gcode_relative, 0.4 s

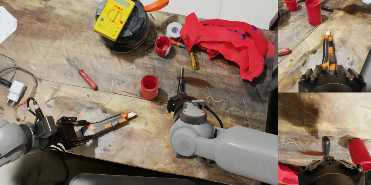R 439 -131 63, 59 -1 -81, 1 100 0, 0. L 325 131 18, 27 -58 -76, -90 -43 0, 37. Camera 119 -22 1116, 29 2 -96, 5 -100 0

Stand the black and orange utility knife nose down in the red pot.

T1 G91 G1 X2.2 Y3.9 Z29.5 A0.7 B4.5 C0.1 S0.0
T2 G91 G1 X-0.1 Y-1.6 Z32.3 A-0.2 B0.0 C0.0 S0.0
